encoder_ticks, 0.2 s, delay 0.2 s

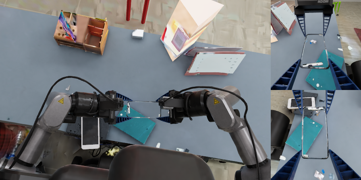R joints -25 -47 26 -102 97 -77 23, 301 -100 132, -11 60 -79, 99 17 0, 67. L joints -1 25 -12 -107 -98 -68 -15, 280 22 139, 14 -88 -45, -99 -16 0, 66. Camera 149 36 1037, 23 -3 -97, 16 -99 7
1760,1509,2347,885,3157,1168,2305,67,2039,2332,1907,831,932,1278,1875,66

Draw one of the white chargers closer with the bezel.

1760,1509,2347,885,3157,1167,2305,92,2039,2332,1907,830,931,1278,1876,50
